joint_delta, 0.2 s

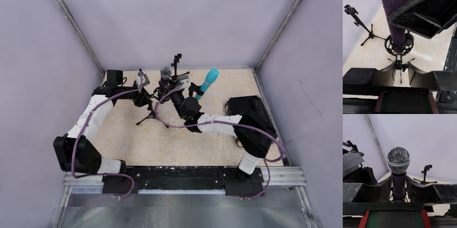R joints 53 102 60 63 25 1, 378 72 304, 85 43 30, 49 -85 -18, 41. L joints -6 82 71 -38 50 42, 338 155 228, 33 -80 -50, -93 -38 0, 37. Camera -109 18 862, 49 4 -87, 1 -100 -4

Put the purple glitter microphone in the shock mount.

R522530510486570473459 L500500500500501501478
